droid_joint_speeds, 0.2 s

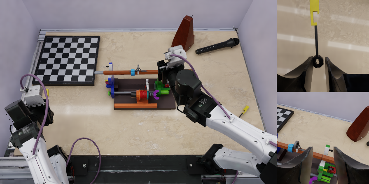R joints 45 62 47 11 29 -2, 320 -104 291, 96 27 -7, 27 -96 7, 37. L joints 33 34 28 -38 21 15, 194 369 111, 76 7 -64, 14 -99 5, 20. Camera -165 -13 957, 48 1 -88, 0 -100 -1

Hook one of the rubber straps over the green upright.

[-0.37, -0.09, 0.56, -0.92, -0.73, 0.03, 0.57, -0.67, -0.49, -0.06, 0.05, -0.15, -0.40, 0.90]
